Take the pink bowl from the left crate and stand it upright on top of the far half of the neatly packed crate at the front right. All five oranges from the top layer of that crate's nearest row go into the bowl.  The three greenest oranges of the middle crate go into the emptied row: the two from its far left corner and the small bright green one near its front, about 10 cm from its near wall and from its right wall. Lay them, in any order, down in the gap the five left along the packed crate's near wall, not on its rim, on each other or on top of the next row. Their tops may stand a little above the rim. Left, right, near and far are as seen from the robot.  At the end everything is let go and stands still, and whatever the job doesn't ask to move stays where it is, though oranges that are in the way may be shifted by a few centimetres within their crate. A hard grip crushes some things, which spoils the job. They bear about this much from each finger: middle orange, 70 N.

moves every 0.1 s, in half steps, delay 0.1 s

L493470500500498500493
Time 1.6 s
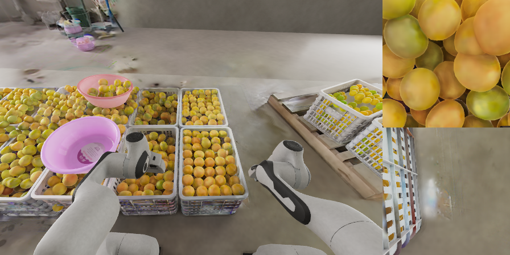C547 R599695346498600499600502495079e595609232 L447695353499600498600501493079e442609239

L487442499501498498493
L485446498501498498490
L477456496501496498493
L466460498504494498494
L454440498505492496508
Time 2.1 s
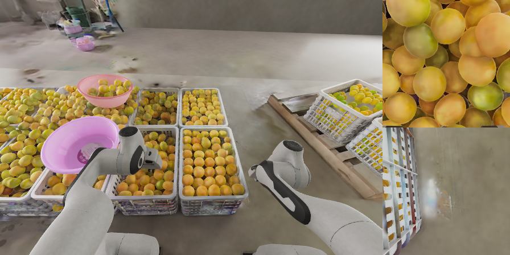C547 R599695346498600499600502495079e595609232 L443684353501600500600499496056e442611235

L468454495502494497500
L472462497501496498500
L468456502501494498500
L453438500502492497500
L469456498
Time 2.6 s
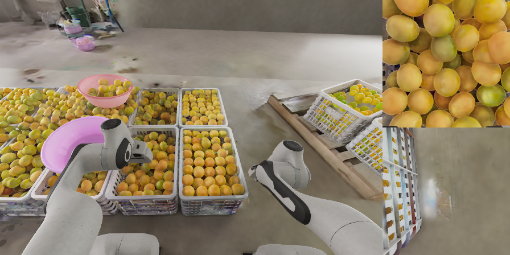C547 R599695346498600499600502495079e595609231 L432669353504600504600496503060e442613232

R496488500500500500493 L472462497504494498500
R489476498500502500493 L464458497504492498500
R485466498 L450440498505492496500
R488476497 L467458497
R477472496501504498500 L462466501502494497500
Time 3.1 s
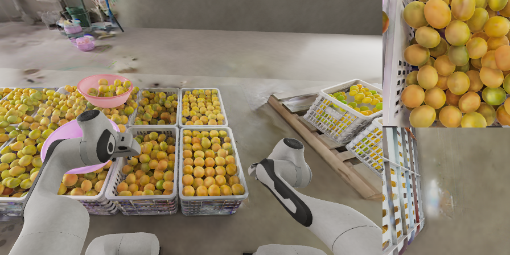C547 R598689346498600499600502495070e595610229 L423658352507599508599493508060e443613231

R464462495501506498500 L443462501504488493500
R445450491501508498500 L427456498505488491500
R442452491499510497500 L438468495502490492500
R461474495499506497500 L468488502500494496500
R461474495499506497500 L459492503503494495500
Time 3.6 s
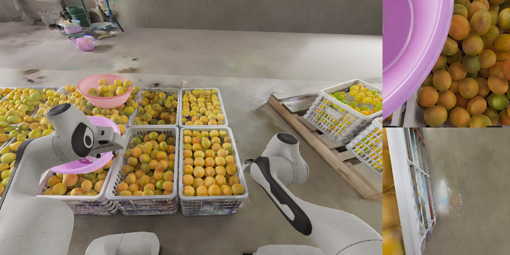C547 R586680345501600500599499489070e594612225 L409650352511599512598487517060e442612233

R457470493500508500500 L444488500504490493500
R445462491501508498500 L427490498505488491500
R448466490501508498500 L430496500504490493500
R457478493501508498500 L433502502504490493500
R459480494501508498500 L430500500505490491500
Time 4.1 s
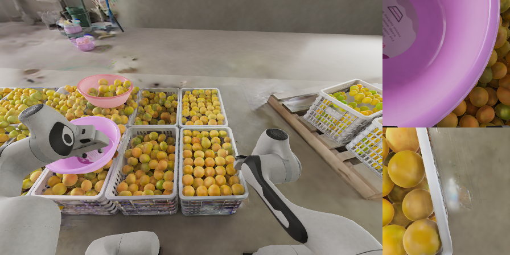C547 R575672343502600501598499481070e593613224 L393649352515597517595481526060e440610237

R453484493501508498500 L431500499503490490500
R451486492501508498500 L432498501502490492500
R453496493502508497500 L432498501502490492500
R453504493500510496500 L430498500505490491500
R452512495499510497500 L429498498505490491500
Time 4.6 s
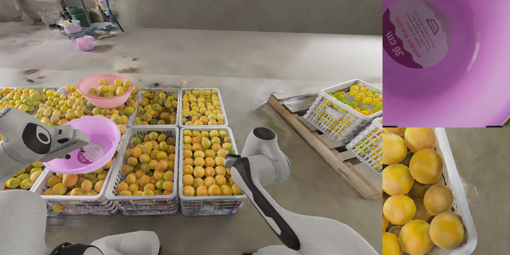C547 R565670341504600503597496475070e592613223 L377649351520596522590473534060e437608243

R451512496501508498500 L430500500503490490500
R453512497503508499500 L431500503502492492500
R452514495503510499500 L432498501502492492500
R452516495501510498500 L432496501502490492500
R454518496501508498500 L431498499503490490500
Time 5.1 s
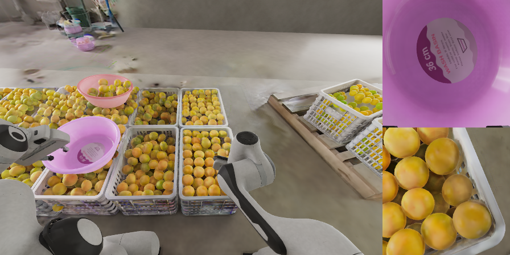C547 R553673340506600504594495466070e590613225 L359649350524593527584466541060e433605254

R451516496501508498500 L430500500503492490500
R452516495501508498500 L432500501503492490500
R472510497 L459496503501496494500
R475510499501504498500 L466496503500496496500
R475508499503506499500 L464496502501496494500
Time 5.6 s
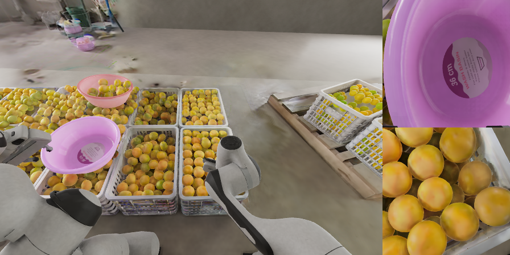C547 R543677338509600504592494460070e588612227 L343649350528591531579459547060e428604268

R469512498503506499500 L454500496503494495500
R480506498 L474500501
R486508501500504500500 L484500504501498498500
R481510500 L483500501
R478512498500502500500 L478502501499498497500
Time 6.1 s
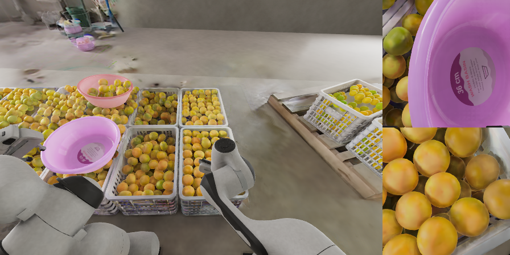C547 R537679338510599505590493457070e587611228 L336649350530589534576456549060e426605276

R484508500500504500500 L484502504
R486506501 L486500501502498497500
R486508501 L485500498
R484508500501502498500 L486502501501498498500
R488506500 L489502503
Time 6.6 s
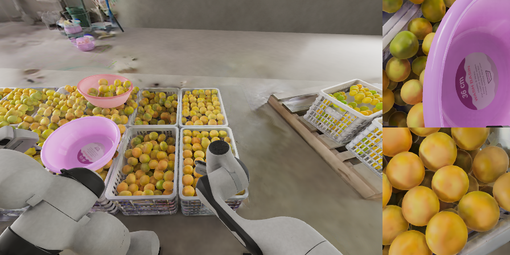C547 R534681337510599505589493455070e586611230 L332649350531589535574455550060e424606282

R492502502 L493500503
R498500503
hold
hold
hold
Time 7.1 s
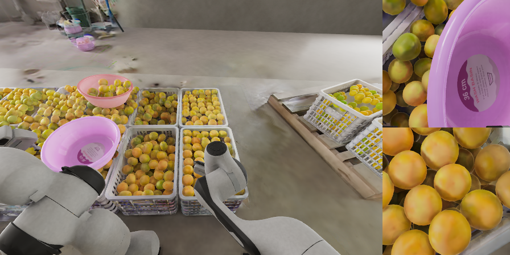C547 R533681337511599506589493455070e585611230 L331649350531589535574455550060e424606284

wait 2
L499520509501500498500
L500540519
L501556526503500499500
L501552526
L502528513
L506522510
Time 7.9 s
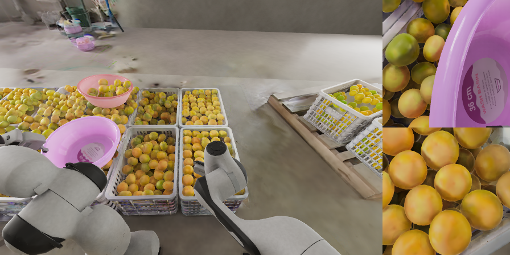C547 R533681337511599506589493455070e585610231 L331659355532588536573453549060e423607287

L509522512
L511528513
L510524511
L508516507
L508514507
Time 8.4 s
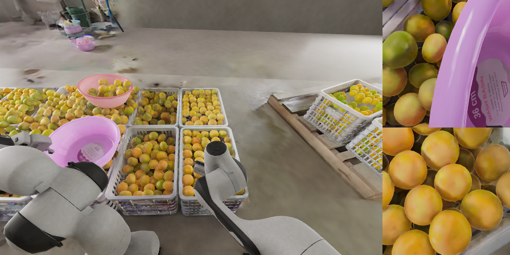C547 R533681337511599506589493455070e585610231 L333665357532588536573453549060e424607287

L506514506
L508512507
L506510506
L506508506503500499493
L504508505503500499493
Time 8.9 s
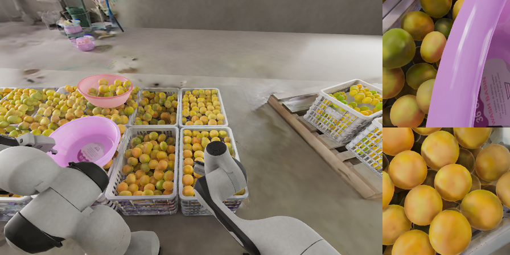C547 R533681337511599506589493455070e585610231 L334668359532588536573453549057e424607287

L503506502500500500486
L502502501500500500486
L502500501500500500486
L500500500500500500486
L500500500500500500486
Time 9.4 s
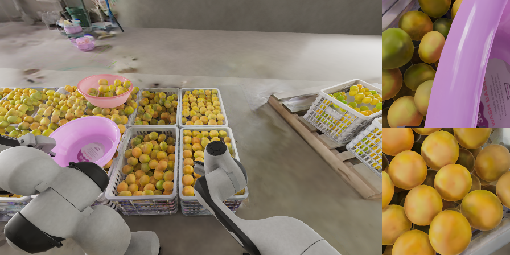C547 R533681337511599506589493455070e585610231 L334669359532587536573453549026e424607287

L500500500500500500486
L502498501500500500493
L500500500500500500495
L500500500500500500493
L501500498500500500495
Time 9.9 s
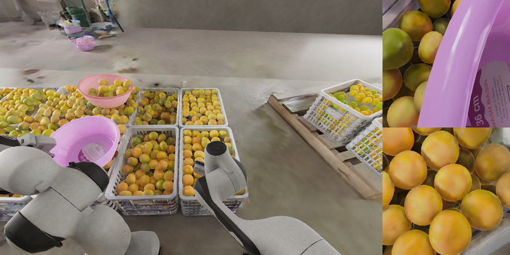C547 R533681337511599506589493455070e585610231 L334669359532587536573453549010e424607287

L501500498500500500495
hold
hold
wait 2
L502470501
L503440502
